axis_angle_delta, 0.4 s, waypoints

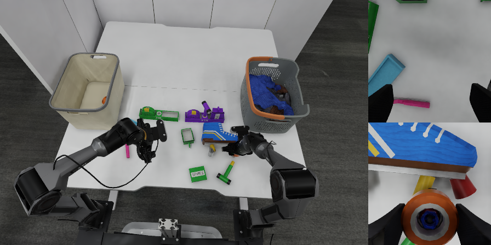R 300 -273 68, 25 3 -97, 13 -99 0, 54. L 245 106 210, 28 -14 -95, -93 -29 -23, 80. Camera -98 -29 973, 51 1 -86, 5 -100 2

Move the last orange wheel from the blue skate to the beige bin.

right position: -0.1 0.0 3.4; rotation: -0.21 0.40 0.89 0.3; gripper: 4.2
left position: 1.0 -3.1 0.4; rotation: -0.47 0.40 0.79 41.9; gripper: 7.8
